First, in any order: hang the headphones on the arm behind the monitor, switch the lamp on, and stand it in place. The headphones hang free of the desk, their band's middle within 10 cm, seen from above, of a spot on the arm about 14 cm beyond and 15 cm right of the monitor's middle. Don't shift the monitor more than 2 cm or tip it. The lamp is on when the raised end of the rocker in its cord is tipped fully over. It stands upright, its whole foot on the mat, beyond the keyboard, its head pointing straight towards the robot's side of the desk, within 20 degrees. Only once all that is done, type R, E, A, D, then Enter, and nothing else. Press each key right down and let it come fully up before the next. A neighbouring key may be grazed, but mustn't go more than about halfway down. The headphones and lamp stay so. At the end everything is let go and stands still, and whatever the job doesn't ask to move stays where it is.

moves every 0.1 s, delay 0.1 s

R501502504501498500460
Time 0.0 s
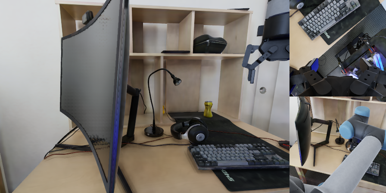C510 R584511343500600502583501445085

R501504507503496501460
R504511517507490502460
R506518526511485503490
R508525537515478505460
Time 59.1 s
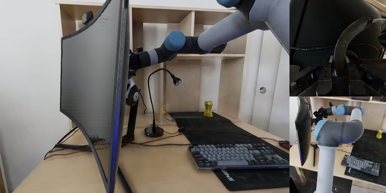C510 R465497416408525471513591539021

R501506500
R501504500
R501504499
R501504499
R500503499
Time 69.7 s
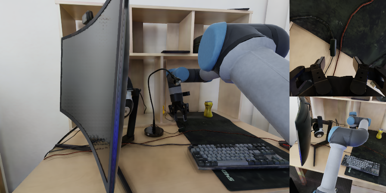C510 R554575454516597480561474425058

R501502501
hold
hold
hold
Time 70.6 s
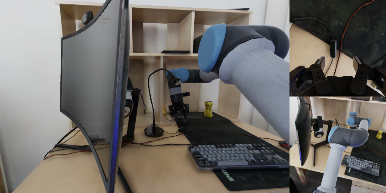C510 R554577454516597480560474425058

R497532505
R498534502500501500490
R499533500
R500529498
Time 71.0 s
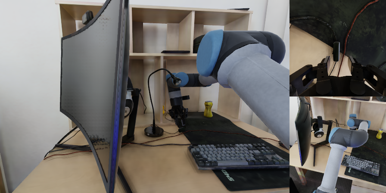C510 R554584455516597480560474424038

R500525496
R500519496
R500515496
R500510497
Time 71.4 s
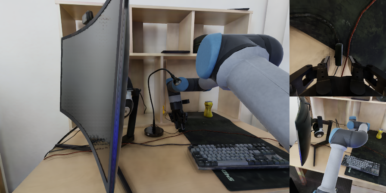C510 R554589455516597480560474424038

R500507497
R500505498
R500503498
R500503498
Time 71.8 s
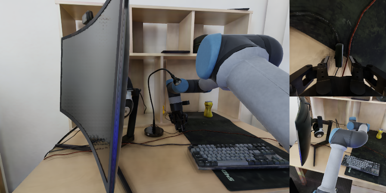C510 R554590454516597480560474424038

R500502498
R500502499
hold
hold
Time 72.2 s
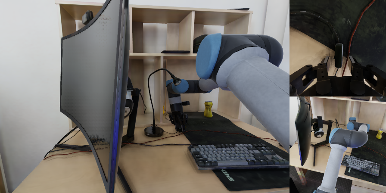C510 R554591454516597480560474424038

hold
R500500500500500500462
R500500500500500500462
R500500500500500500462
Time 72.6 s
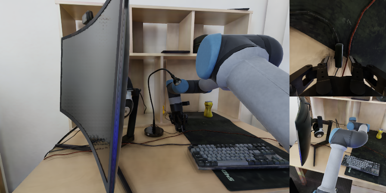C510 R554591454516597479560474424038

hold
R500500500500500500472
R500500500500500500484
R500500500500500500485
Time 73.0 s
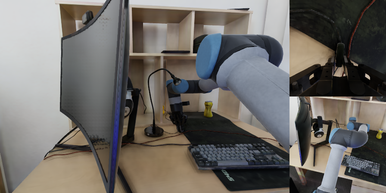C510 R554591454516597479560474424015

R500500500500500500485
R500500500500500500534
R500500500500500500534
R500500500500500500534
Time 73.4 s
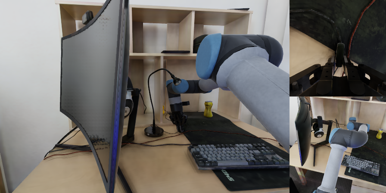C510 R554591454516597479560474424015

R500500500500500500534
R500500500500500500529
R500500500500500500514
hold
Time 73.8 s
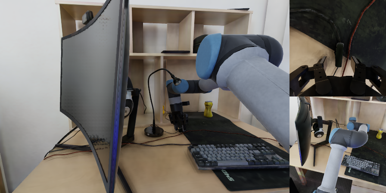C510 R554591454516597479560474424049

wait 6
R500496500
R500493500
R499481500501498500500
R498470500502496501500
R494467501508488502500
R491468500514481503500
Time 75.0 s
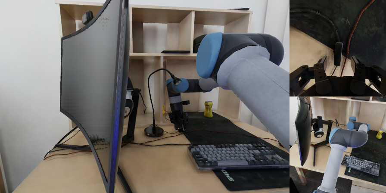C510 R554587454516597482563476426049

R487472500519474504500
R484476499522470505500
R483478499523468505500
R482479499524467505500
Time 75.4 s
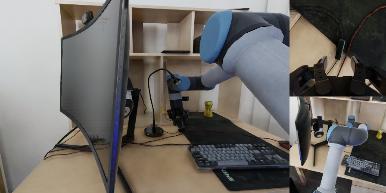C510 R551582454514599498577488437049

R481479498524466505500
R481479498524466505500
R480478498525466505500
R479478498525466505500
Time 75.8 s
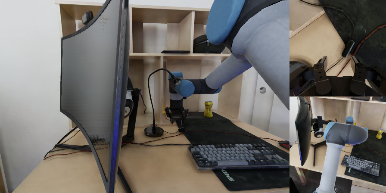C510 R547579454507598521592502460049

R477475497525466505500
R475473497525466505500
R474471496524466505500
R473470496524466505500
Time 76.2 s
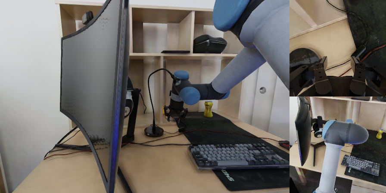C510 R541574453492590542599512492049

R472469495524466505500
R472469495525466505500
R471468495525466506500
R471468495525466506500
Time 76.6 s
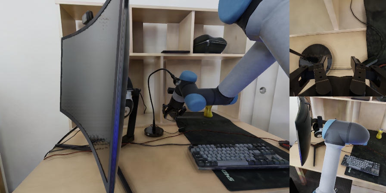C510 R535569452477581553597515519049

R471468495525466506500
R471469495525467505500
R472470494524468505500
R473472494523469505500
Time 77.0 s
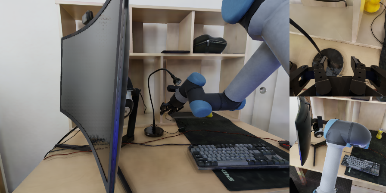C510 R528562451457568559587513548049

R476476494521471504500
R479479495519474504500
R482483495516478503500
R485485496513482503500
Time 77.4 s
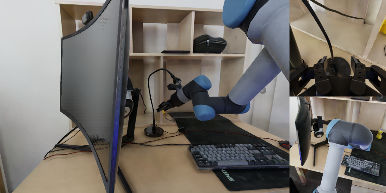C510 R522556449441557557572506569049

R489488498510486502500
R492490499507490502500
R495493500505494501500
R497495501503496501500
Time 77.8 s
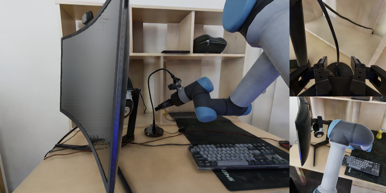C510 R519554448434551554564502577049

R498496501
R499497501
R499497501
R500498501
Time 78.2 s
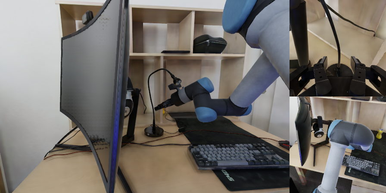C510 R519554448432550554563501578049

R500498501
hold
hold
hold
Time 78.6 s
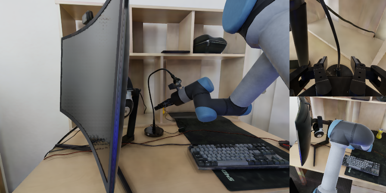C510 R519553449432550554562500578049

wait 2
R497503503
R493506506500501499500
R486511511
R479515515500502500500
R477517516
R477517516
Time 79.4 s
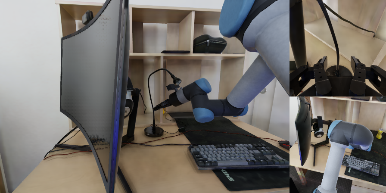C510 R516556452433550555563500577049

R481514513
R484511510
R489507506
R492505503
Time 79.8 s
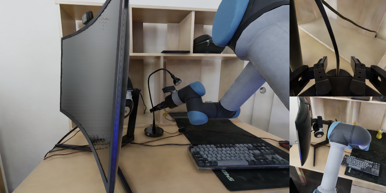C510 R512559455433550555564500577049

R495503501
R497502500
R497501499
R498501499
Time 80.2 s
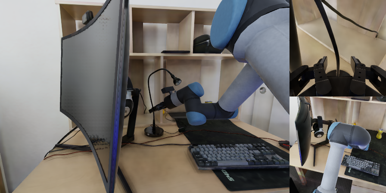C510 R511559455433550555564500577049

R498501499
hold
hold
hold
hold
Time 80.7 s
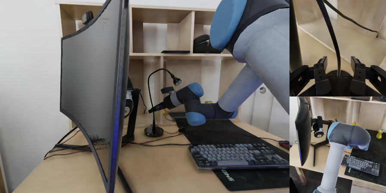C510 R511560455433550555564500577049

R500500500500501499460
R500500500500501499460
R500500500500501500460
hold
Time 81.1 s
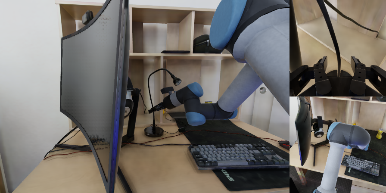C510 R511560455434550556564500577039

R500499500500500500461
R500499500500500500476
R500500500500500500490
R500500500500500500491
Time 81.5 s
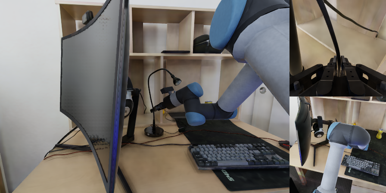C510 R511560455434550556565500576008

R500500500500500500492
hold
R500497500
R500495500
R501490499
R502485498
R514485488500501500492
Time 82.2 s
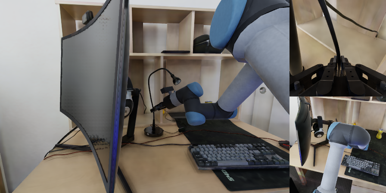C510 R511559455434551556565501576008

R527487478501503500493
R539489469501504500493
R548491463501505500493
R552492459501506500493
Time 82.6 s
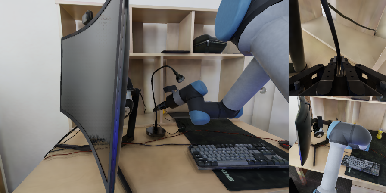C510 R517558449435551557566501575007

R554492458501506500493
R556492459502507500493
R558493462502507500493
R560493464502507500493
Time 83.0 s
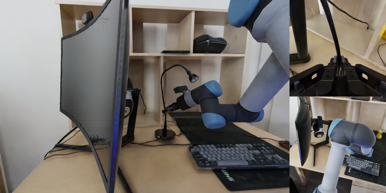C510 R530557439439551560570501571007

R562493466502506500493
R563494470502506500493
R564494473502506500493
R566494483501507500493
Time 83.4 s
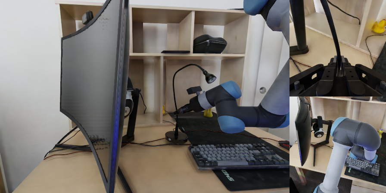C510 R546557430443551564575501567007

R568494491501507500493
R569494500501507500493
R568494506501507500493
R563495513501507500493
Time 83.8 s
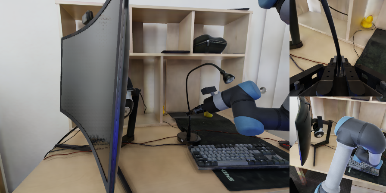C510 R561557429446551567578501563007

R558495518502507500493
R553496522502507500493
R550497525502506500493
R538501520501505500493
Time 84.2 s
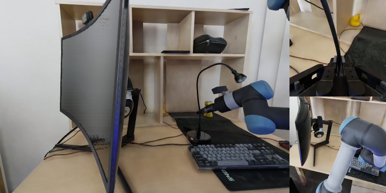C510 R574556433450551570582500558007

R527503515501503500493
R516505509
R509505506
R505504504
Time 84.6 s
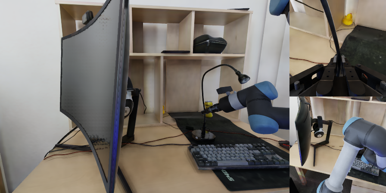C510 R580558436452551571583500556007

R503502503
R503501503
R503500502
R503500502
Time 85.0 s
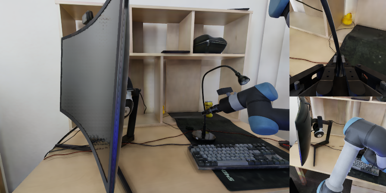C510 R580558436452550572583500556007

R503500502
R503500502
R502500502
R502500502
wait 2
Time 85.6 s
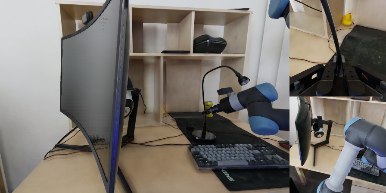C510 R581558436452550572583500556007

hold
hold
hold
R499500499500500500533
R499500499500500500533
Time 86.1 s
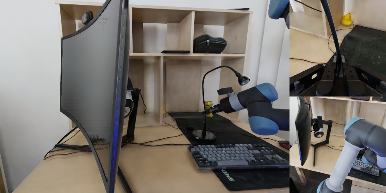C510 R581558437452550572583500556007

R499500499500500500533
R499500499500500500533
R499500499500500500525
R499500499500500500511
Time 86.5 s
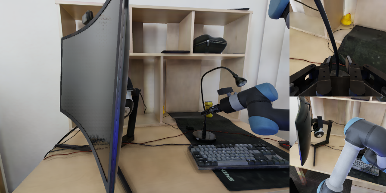C510 R581558436452550572583500556040

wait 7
R502498498
R503496496
R508492489
R513488482
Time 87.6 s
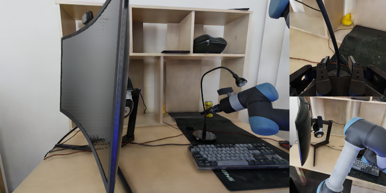C510 R581557435452550572583500556040

R512490467496504503500
R510494454492507506500
R501505442487512511500
R493514434483515515500
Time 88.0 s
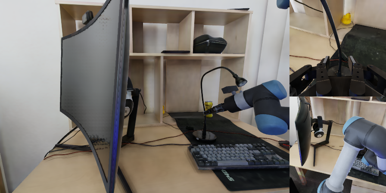C510 R583556427453551572585504553040

R487522429480518518500
R484526426478520519500
R483528427477520519500
R483528428478520518500
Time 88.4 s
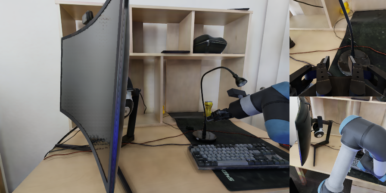C510 R579561410455556569589525537040

R485526435480518517500
R486523441482517515500
R489519451485514513500
R491516458487512511500
